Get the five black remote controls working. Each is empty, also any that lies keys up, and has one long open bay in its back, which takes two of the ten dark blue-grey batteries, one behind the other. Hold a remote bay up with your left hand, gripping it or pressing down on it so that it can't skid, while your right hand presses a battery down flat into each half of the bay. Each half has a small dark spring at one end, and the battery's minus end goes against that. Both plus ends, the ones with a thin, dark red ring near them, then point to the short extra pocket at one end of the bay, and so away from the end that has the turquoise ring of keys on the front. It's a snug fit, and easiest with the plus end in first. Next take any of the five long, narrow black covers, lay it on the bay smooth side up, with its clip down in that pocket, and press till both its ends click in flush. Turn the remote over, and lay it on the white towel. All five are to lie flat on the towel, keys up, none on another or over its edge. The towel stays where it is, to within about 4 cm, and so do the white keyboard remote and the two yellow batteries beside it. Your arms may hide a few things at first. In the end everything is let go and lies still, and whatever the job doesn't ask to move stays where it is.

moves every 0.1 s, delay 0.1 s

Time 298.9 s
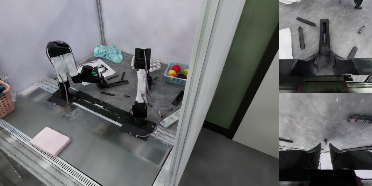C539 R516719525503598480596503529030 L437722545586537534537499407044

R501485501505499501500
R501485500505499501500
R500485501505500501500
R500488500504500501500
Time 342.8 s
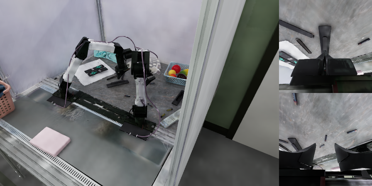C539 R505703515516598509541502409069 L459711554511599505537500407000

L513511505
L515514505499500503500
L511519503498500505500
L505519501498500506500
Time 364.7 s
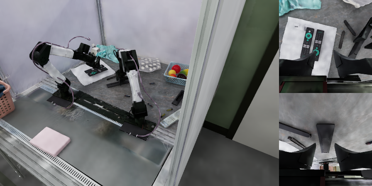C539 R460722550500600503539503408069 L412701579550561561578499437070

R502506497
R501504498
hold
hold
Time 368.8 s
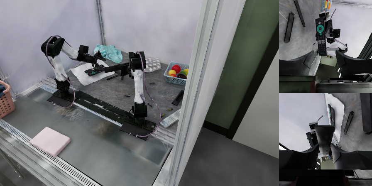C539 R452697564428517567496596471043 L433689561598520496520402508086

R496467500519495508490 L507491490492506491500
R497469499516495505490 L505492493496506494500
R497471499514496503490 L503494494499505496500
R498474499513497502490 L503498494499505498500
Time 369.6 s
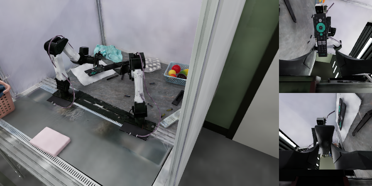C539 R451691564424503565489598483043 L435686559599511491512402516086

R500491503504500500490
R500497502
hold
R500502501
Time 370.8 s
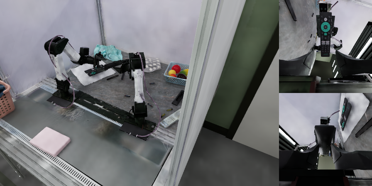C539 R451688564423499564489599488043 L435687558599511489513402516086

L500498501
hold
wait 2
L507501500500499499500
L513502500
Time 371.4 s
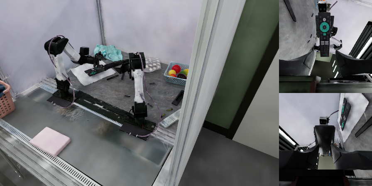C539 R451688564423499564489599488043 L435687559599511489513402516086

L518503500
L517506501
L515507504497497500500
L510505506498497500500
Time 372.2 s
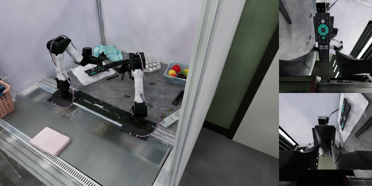C539 R451688564423499564489599488043 L442687557599510489511402515086

L510505503
L506505504
L504505505
L502505505
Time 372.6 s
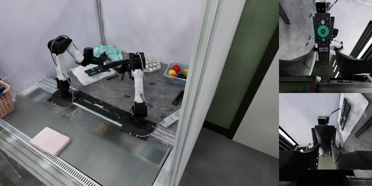C539 R451688564423499564489599488043 L445687557599510489512402515086

L502505505
L502505505
L502505505
L502504504
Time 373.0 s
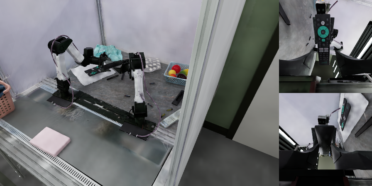C539 R451688564423499564489599488043 L445687557599510489512402515086

L501502502
hold
hold
hold
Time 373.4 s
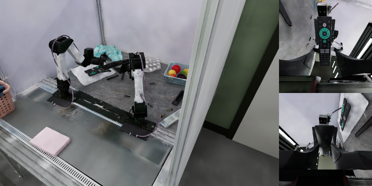C539 R451688564423499564489599488043 L445688558599510490512402517086

hold
hold
L500501500500500500460
L500501500500500500460
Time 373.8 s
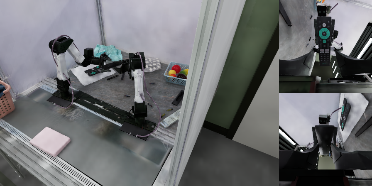C539 R451688564423499564489599488043 L445688558599510490511402516086

L500500500500500500460
L500500500500500500460
L500500500500500500460
L499500499500500500460
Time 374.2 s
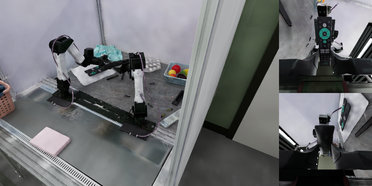C539 R451688564423499564489599488043 L445688558599510490511402516044

L499500499500500500460
R500499499500500500519 L500500500
R500499500500500500519 L500500499
R500500499500500500518
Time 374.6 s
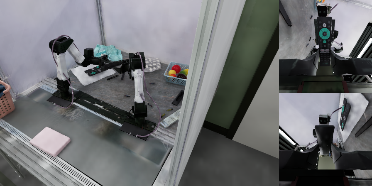C539 R451688564423499564489599488051 L445688558599510490511402516044

R501500500
R500500499
R500500499
hold
R512500490 L485500502
R524501481 L471500504
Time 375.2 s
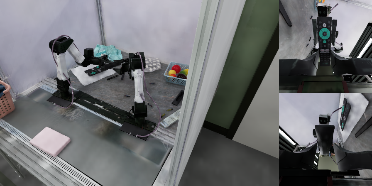C539 R451688564423499564489599488061 L445688558599510490511402516044

R526501478 L468500504
R533502475499500498500 L470502501505502504490
R533502474498498495500 L479502495510506507490
R529505473497497494500 L485502491512508509490
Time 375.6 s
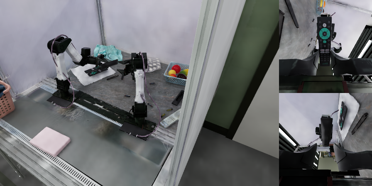C539 R459688561425499567489599488061 L439689563599511494512402517044

R532509474495496490500 L487501496514508509490
R534517474491496487500 L486505498514507510490
R535524473488496484500 L485508498512506511490
R537529471485496483500 L484509498513505512490
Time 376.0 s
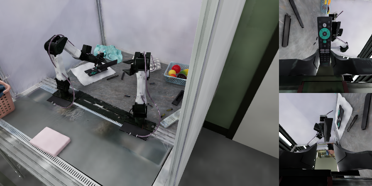C539 R472685555426506568499600490061 L436690562597522490523403502044

R537532469484496483500 L485508499514505512490
R534532470483495484500 L485507500514505511490
R535528470484495484500 L485506501515505511490
R535524469485495485500 L485505502515504511490
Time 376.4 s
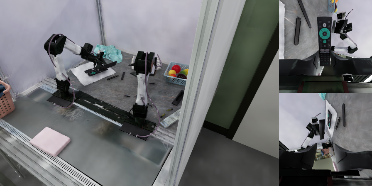C539 R485690550431525568516597481061 L433694564593535489534406489044

R534522466485495485500 L485505502514504511490
R535522465485495486500 L485505503514504511490
R535521465485496485500 L485503504515504511490
R534520466485496485500 L486503504515504511490
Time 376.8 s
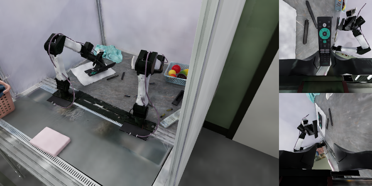C539 R497693546435540565531592475061 L431697565589545491542412477044

R535521465485496485500 L486502504515505511490
R535521465484496486500 L487501504516505511490
R535522466484497487500 L487499504516505510490
R535524466483498487500 L488499503516505511490
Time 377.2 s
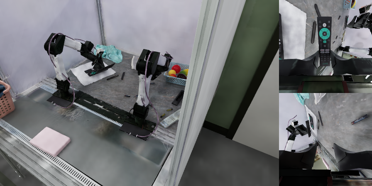C539 R510695540444555562547583469061 L427700567583556495551421465044

R535526466483498488500 L489499503516506511490
R534526467483498488500 L490498503516506510490
R536524468483498488500 L490498504516506510490
R537523468483498488500 L489498504516505511490
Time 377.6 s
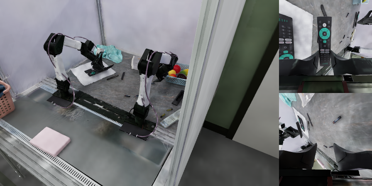C539 R525698533457571557562568462061 L424703570575566501558435452044

R536522468484498488500 L490498504516505511490
R536522468484498488500 L489498505516505511490
R536522467484499488500 L489498506516505511490
R536521469484499489500 L488499506516505511490
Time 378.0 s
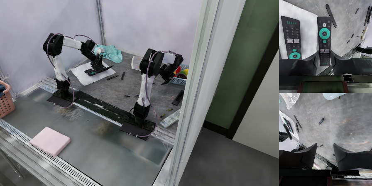C539 R536701527469580551571555457061 L422705571568573506562447443044

R537521470485499489500 L488500505516505511490
R538521470485499489500 L488501505516505511490
R536521470485499489500 L488502505516505511490
R537520470485499488500 L487504504515505511490
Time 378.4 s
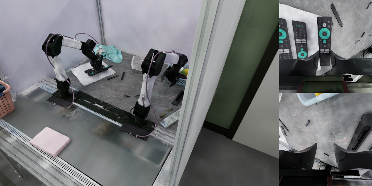C539 R549704521484588544579539452061 L420706574560578514565462434044

R537520471485499488500 L486507504515505512490
R536519473486499489500 L487507504515504511490
R527517479489499493500 L489504503512503509490
R524516482490499494500 L491502504511503507490
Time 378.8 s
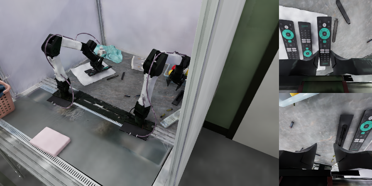C539 R562707514500594535584519449061 L417708575551583523565479427044

R520515485492500495500 L492500504510503506490
R519514487492500496500 L492501503510503505490
R517514487493500497500 L492501501509503505490
R513514488493500498500 L493500501508502504490
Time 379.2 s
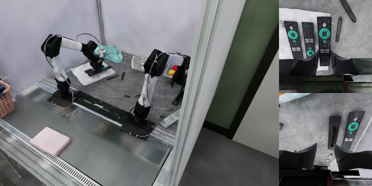C539 R568708511507595531585510448061 L416709577547584527565488425044

R510514489494500499500 L495498502507502503490
R508514490494500500500 L495498502506502502490
R507514490494500501500 L495498501506502502490
R506515489494500501500 L495499500505502503490
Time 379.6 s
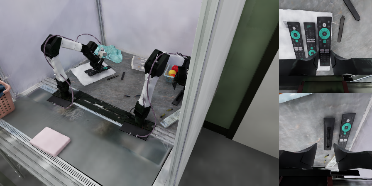C539 R573708509514595529586503448061 L415709578544584531564494424044

R505515490494500501500 L495499499505502502490
R503514492495500502500 L496498499504502502490
R500514492495501504500 L496498499503502501490
R497515493495501505500 L497497498503501500490
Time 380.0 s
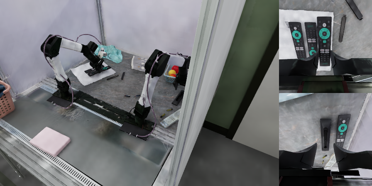C539 R576708509517595528586500449061 L414710578543584533564497423044

R496515493495501505500 L497497498503501500490
R496514493495501505500 L498497498
R496514494496501505500 L499498499
R496512494496500505500
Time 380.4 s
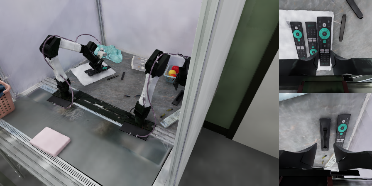C539 R576709508516595526586500448061 L413709577543583534563499423044

R496507495497500504500
R497502496
R498498498
R499498499
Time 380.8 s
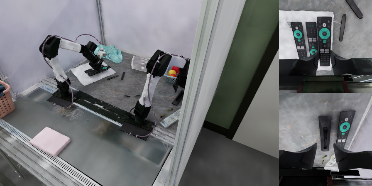C539 R575712507513596523585501448061 L413709577543583535563500422044

hold
hold
hold
hold
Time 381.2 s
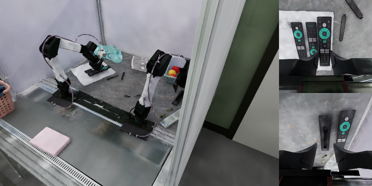C539 R575712506513597523585501448061 L413709577543583535563500422044

hold
R500508501 L500509499
R500515500 L500516499
R500520500 L499521498
R499522499 L500517500
R498524498 L502515502
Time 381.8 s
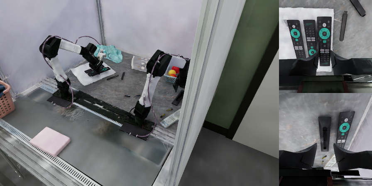C539 R576713507514596524586501448061 L413712576543583535563500422044

R499523499 L503513503
R499522499 L502515502
R498521499 L500516500
R498517498 L500513500
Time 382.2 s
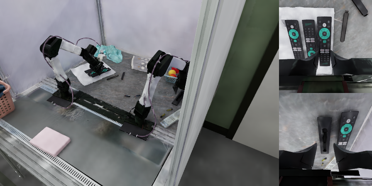C539 R576717507513596524586501448061 L413715577544582536563500422044

R498517498 L500512501
R498518498 L501512501498500501490
R497519498 L500513501
R496517498 L500512500497500502490
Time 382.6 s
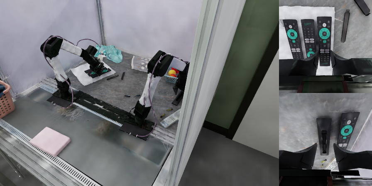C539 R576719507514596524586500448061 L413716577544582536563500422044

R496514498 L499510499
R496511498 L499508500
R496511498 L500506500
R495511497 L500506500
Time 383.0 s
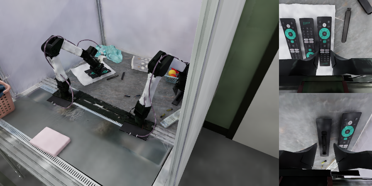C539 R576720507514596524585500448061 L413718577544583535563500422044

R496510498 L500506500
R497506499 L500505500
R499503501 L500502501
hold
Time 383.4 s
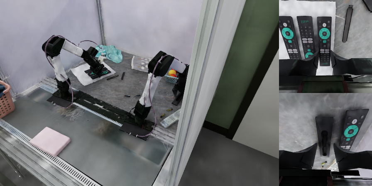C539 R575723506513596523585501448061 L413720576543584534563499422044

hold
hold
hold
hold
R499499500500501500460 L501499501500500500514
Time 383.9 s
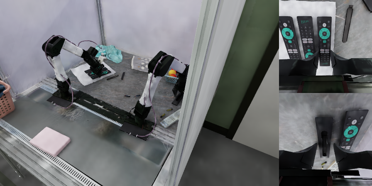C539 R575723506513596523585501448061 L413720576543584534563499422044

R499499500500501500460 L500499501500500500508
R499499500500501500460 L500499501501500500508
R500499500500501500460 L501498501
R500499500500501500460 L501498501
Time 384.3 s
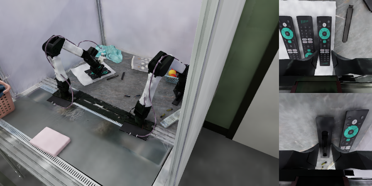C539 R575723506513596523585501448043 L413720576542584533563499422052

R500499499500501500460 L500498501
hold
R503484502503501497490 L501496501
R505469504506500493490 L501493502502500498500
R505467505507500493490 L501493502
R494458509508501491490 L501491502503500498500
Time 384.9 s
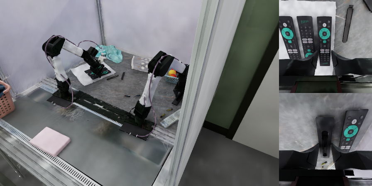C539 R575722506514596524585501448043 L413720577542584534563500422052

R484456513508501491490 L501488502503500497500
R482464511506501493490 L502488502504500497500
R473472513504501495490 L502487502504500497500
R467480512502503498490 L501487502504500497500
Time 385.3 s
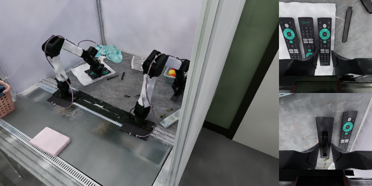C539 R571712509520593530585499448043 L413719577543583535563500422052

R459486509500504500490 L501488502503500497500
R456485510499504500490 L501488501503500497500
R456483510500505499490 L501488501503500497500
R457483508500506499490 L501487501503500497500
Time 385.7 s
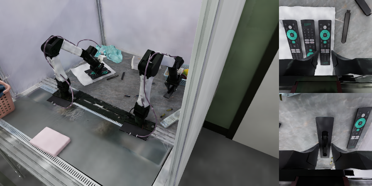C539 R558710513519593530585500447043 L414717577544582536563501422052

R457484507500506499490 L501487501504500497500
R457485507500506499490 L500487501503500497500
R458486507499506499490 L500487501503500497500
R457488506499507499490 L500488501503500497500
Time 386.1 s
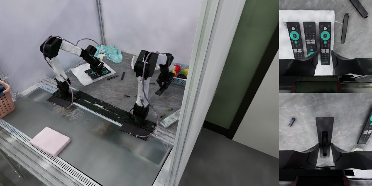C539 R544707517518594529584500446043 L414715578546580538563501422052

R458489506499507499490 L500488500503500498500
R458489506499507499490 L500488500503500498500
R458490506500507499490 L500488500503500497500
R459491506500508499490 L500488500503500497500
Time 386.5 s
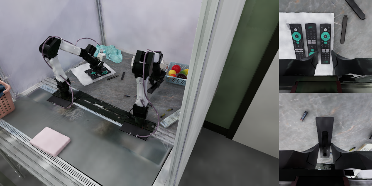C539 R529706520518595527583501444043 L414713578547579540563502422052

R459490508501508499490 L500488500503500497500
R460490509501508499490 L500489500503500498500
R460491511501507499490 L500489500503500498500
R461491513501507498490 L500489500503500498500
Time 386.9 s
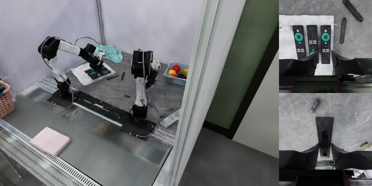C539 R514706522517596524581501441043 L414711579548578541563503422052

R461493516501507498490 L500488500503500497518
R461497516500507498490 L500488500503500497518
R461499515500507499490 L500488500503500497514
R461499514500507499490 L501488499503499497500
